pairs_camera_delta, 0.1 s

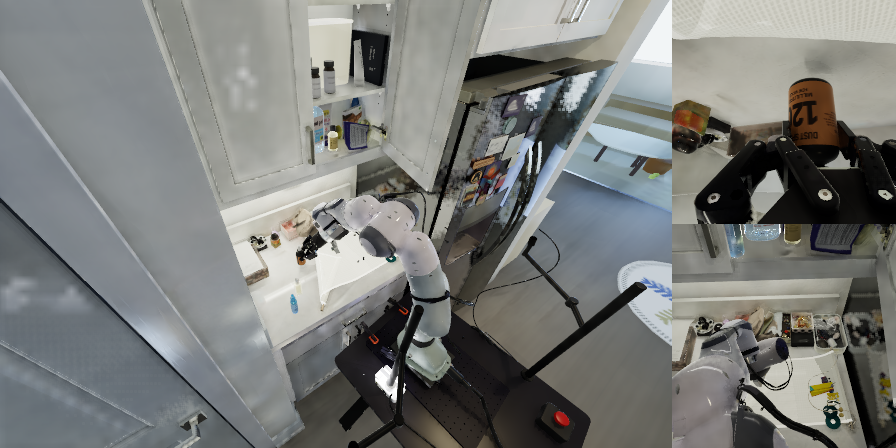R -177 160 1355, -72 62 31, 24 65 -73, 47. Camera 1099, 0 -75 -66

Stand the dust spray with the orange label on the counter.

position x=+3 y=+11 z=+14 rotation rx=-0.6 ry=-0.2 rz=+0.1 grip=-40
